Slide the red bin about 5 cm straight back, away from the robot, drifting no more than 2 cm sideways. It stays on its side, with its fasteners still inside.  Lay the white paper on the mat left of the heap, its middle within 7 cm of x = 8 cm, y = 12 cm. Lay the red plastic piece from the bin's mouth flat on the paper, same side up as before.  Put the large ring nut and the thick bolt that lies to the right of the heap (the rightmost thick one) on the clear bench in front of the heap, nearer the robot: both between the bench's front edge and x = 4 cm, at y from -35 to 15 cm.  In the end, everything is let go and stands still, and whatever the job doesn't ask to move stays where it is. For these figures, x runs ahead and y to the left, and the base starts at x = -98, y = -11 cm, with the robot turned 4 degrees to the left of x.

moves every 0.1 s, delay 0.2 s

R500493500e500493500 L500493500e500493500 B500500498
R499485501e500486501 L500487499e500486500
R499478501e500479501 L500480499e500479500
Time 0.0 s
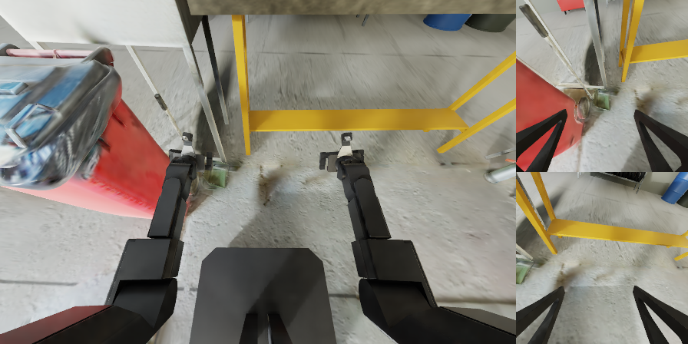C560 R575633347511556582599484497099e578606230 L437633348492556582599514501099e431607231

R500473500e500473500 L500474499e500474500
R500469500e500469500 L501470500e500469500
R499465501e500465500 L500466500e500465500
R500461501e500462501 L500463500e500462500
R499457502e500458500 L499458500e500458499
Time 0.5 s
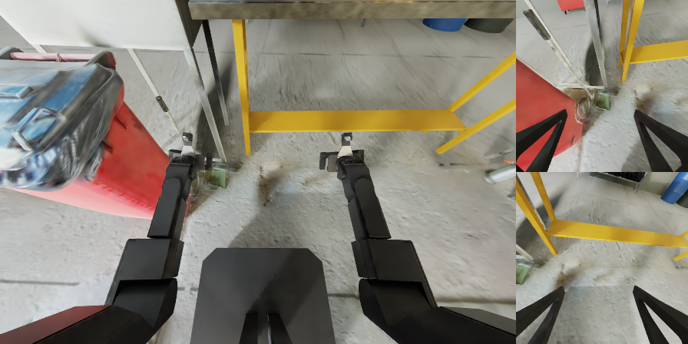C560 R580632347513556582599484496099e581606231 L441633349492557582599514500099e434606233

R499456502e499454500 L499456501e500454499
R499457502e498450500 L500458501e501450499
R498457502e497446500 L501458501e503446499
R498456502e497443500 L501457501e504443499
R498456502e495439500 L501456502e505439499
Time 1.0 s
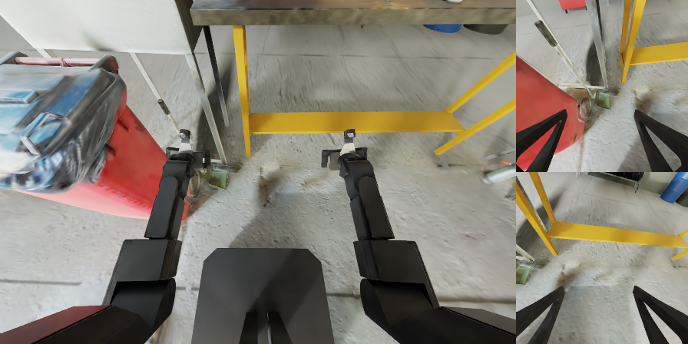C560 R576627349510557582599484498099e582606233 L437628347489558581599514503099e432606230

R497456503e494435500 L500456502e505435499
R497463503e493439500 L501463502e507438499
R498469504e492442499 L501469503e508442499
R498467503e491438499 L501468502e509438499
R499470502e491441499 L501471502e509441499
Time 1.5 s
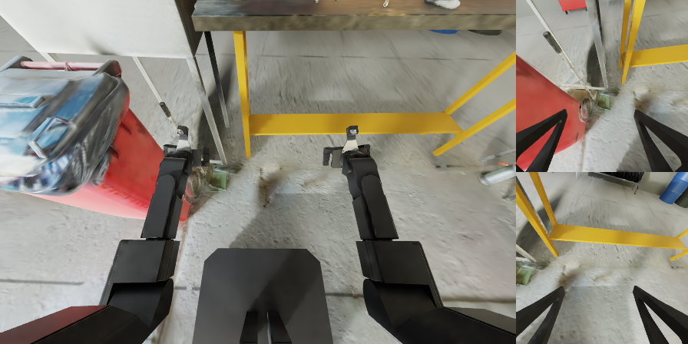C560 R579621344513556582599484496099e583603228 L440622345492557582599514500099e431603229

R498466503e491437499 L501467502e509437499
R498469503e491440499 L501470502e509440499
R498464503e491436499 L501466502e509436499
R498468503e491439499 L501469502e509439499
R498470504e491442499 L501471503e509442499
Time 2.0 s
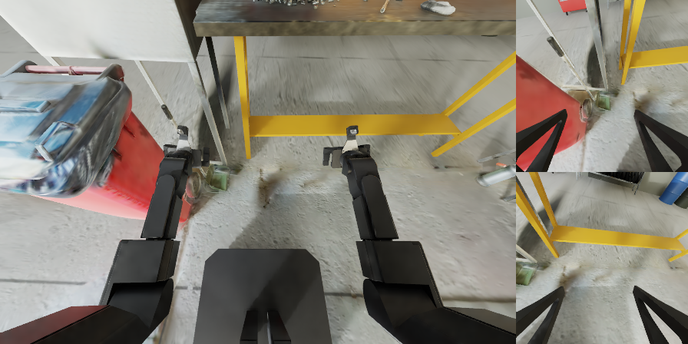C560 R577624348512557581599484497099e582605232 L437624348491557581599514501099e430605232

R498467503e491438499 L501468502e509438499
R498471502e491441499 L501471502e509441499
R498467503e491437499 L501467502e509437499
R498470503e491440499 L501470502e509440499
R498466503e491436499 L501466502e509436499
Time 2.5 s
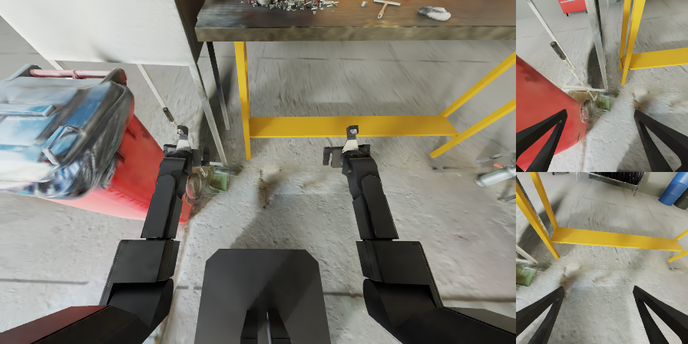C559 R576621348512556582599484496099e580602232 L437622349491557582599514501099e429603233

R498469503e491439499 L501469502e509439499
R498471503e491442499 L501472503e509442499
R498467503e491438499 L501468502e509438499
R499471502e491441499 L501471501e509441499
R498467503e491437499 L501467502e509437499
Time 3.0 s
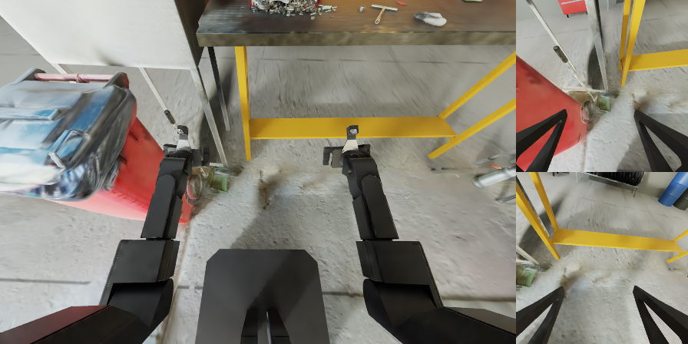C560 R576623347513556582599484495099e580604230 L437624348492557582599514500099e428604232

R499470503e491440499 L501471502e509440499
R498465503e491436499 L501466502e509436499
R499468503e491439499 L501469502e509439499
R498471504e491442499 L501472503e509442499
R499467503e491438499 L501468502e509438499
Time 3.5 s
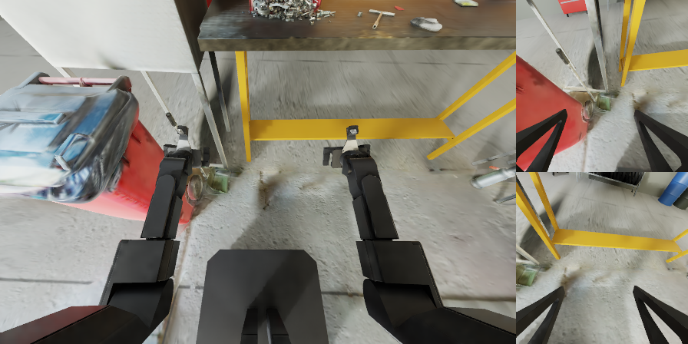C560 R577625347513557581599484496099e580606231 L437626348492557581599514500099e429606233

R499471502e491441499 L501471501e509441499
R499467503e491437499 L501467502e509437499
R499470502e491440499 L501471502e509440499
R499466503e491436499 L501466502e509436499
R499469503e491439499 L501469502e509439499
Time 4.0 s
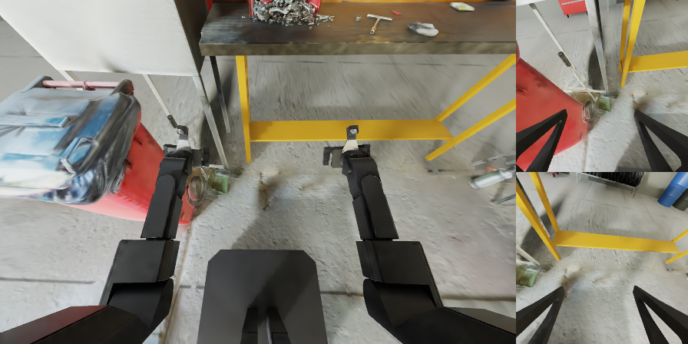C559 R578621351513556582599484496099e582603235 L438622352491557582599514500099e430603236

R498471503e491442499 L501472502e509442499
R499468503e491438499 L501468502e509438499
R498471502e491441499 L501472501e509441499
R499467503e491437499 L501468502e509437499
R498470503e491440499 L501471502e509440499
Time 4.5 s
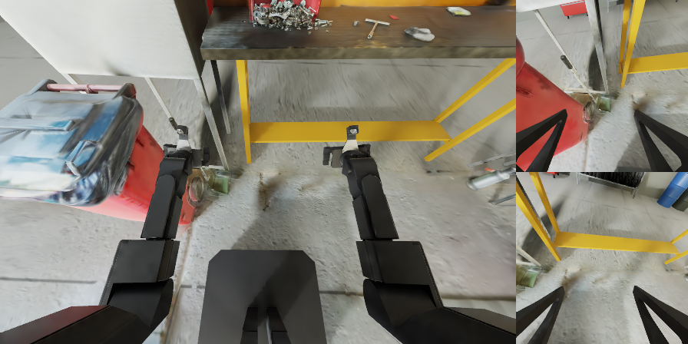C560 R575623346512556582599484496099e579605230 L435624347491557582599514501099e427605231

R498466503e491436499 L501467502e509436499
R498469503e491439499 L501470502e509439499
R498471503e491442499 L501472502e509442499
R498468503e491438499 L501468502e509438499
R499471502e491441499 L501471502e509441499
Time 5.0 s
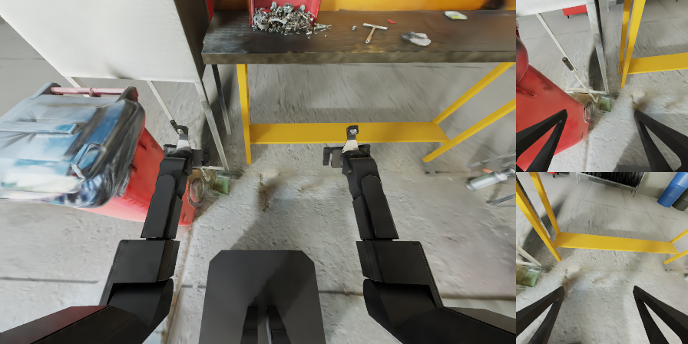C560 R578620350512556582599484496099e582601234 L438621350491557582599514501099e431602234

R498469503e491439499 L501470502e509439499
R499472502e491442499 L501473502e509442499
R498474503e491445499 L501475502e509445499
R499478502e491448499 L501478502e509448499
R498481502e491451499 L500482501e508451499
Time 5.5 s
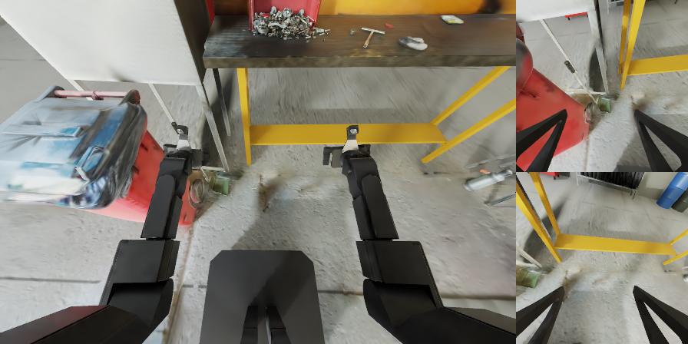C560 R577623348512555583599484496099e582604232 L438623349491556582599514501099e430605232

R499482501e492454499 L501484500e508454499
R499482501e492457499 L501484500e508457499
R498482501e492460499 L502483500e508460499
R498482501e492463500 L502484500e507463499
R500482501e494465499 L500483500e505465499
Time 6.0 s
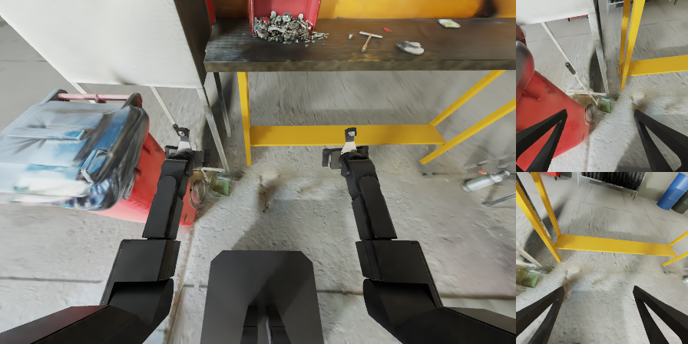C560 R578626348512556582599484496099e581604232 L439626350492557582599514500099e430604233

R502482500e495468499 L499483500e504468499
R502483500e496471499 L500483500e504471499
R500483500e497473500 L500483500e503473499
R500484500e498476500 L500483499e502476499
R500483500e499479500 L499483499e501479499
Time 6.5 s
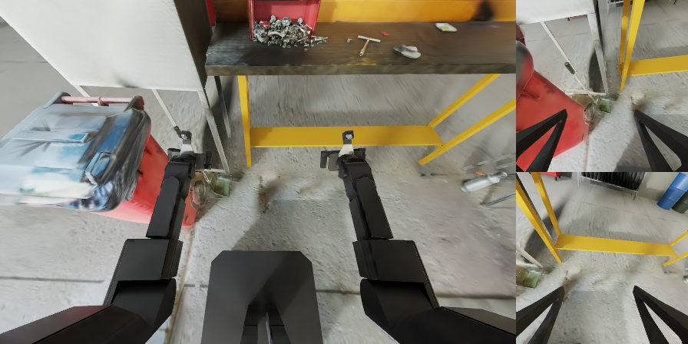C560 R576626345511556582599484498099e580602228 L437627344491557582599514501099e432602227

R500483500e499482500 L500484500e501482499
R500486500e499485500 L500487500e501485499
R500489500e499488500 L501490500e501488499
R500492500 L500493500e501491499
R500495500 L500496500
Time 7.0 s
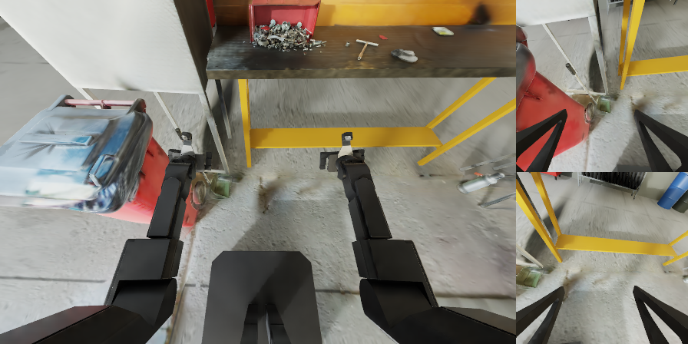C560 R578633344512556582599484497099e581608227 L440634345492557582599514500099e433608228

R500497501
hold
R500498501
R500498501
R500498501
hold
R492489506502499501500 L504491502501500499500
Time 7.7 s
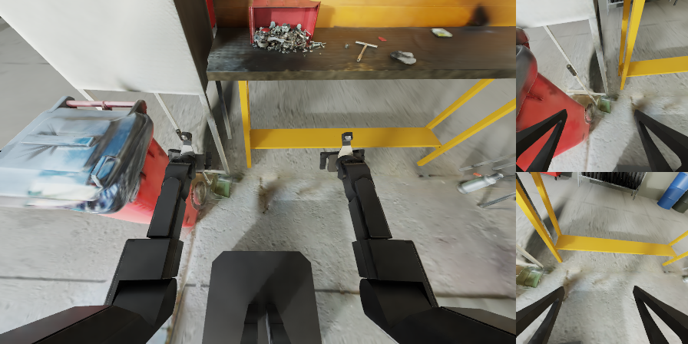C559 R574632352511556582599484497099e577607236 L435633352491557582599514501099e430607235

R485479512503498502500 L508482505502500499500
R474463521506497503487 L514465511505500498487
R467451527508496503487 L519448517508500497487
R461448528508495504485 L522438520510501497484
R460450527508495504491 L522439518510501497491
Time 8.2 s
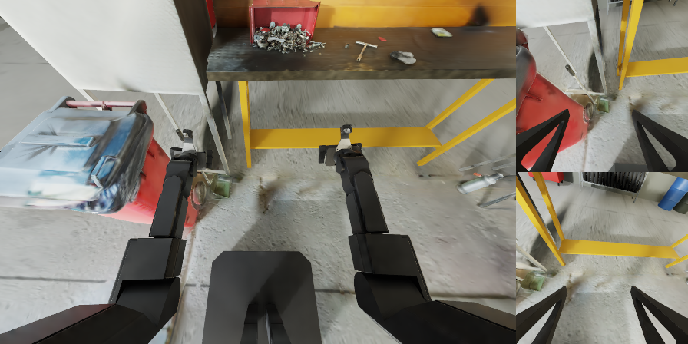C559 R568623358508553585599488498085e573607241 L438626354492556583599511502086e432608238

R461451526508495503487 L523442516509501498486
R461452525508494503491 L524443516509501497491
R462451526508495504487 L524442516510501497486
R462452525507495504491 L523443516509501497491
R460452525507495504487 L524444515508501497487
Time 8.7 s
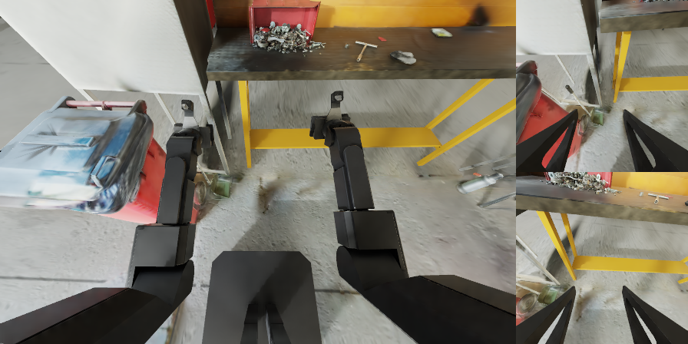C559 R551600372499543590600494504062e566605256 L448602362494546589600506504062e438607247

R461454525507495503492 L523443514509501497491
R466463522505495502490e494485531 L520450511508501497489
R470471519504496502494e498485528 L516458509507501498494e500491522
R478482513502496501494 L512470506505501499495e495492517
R485491508 L510477504504502501500
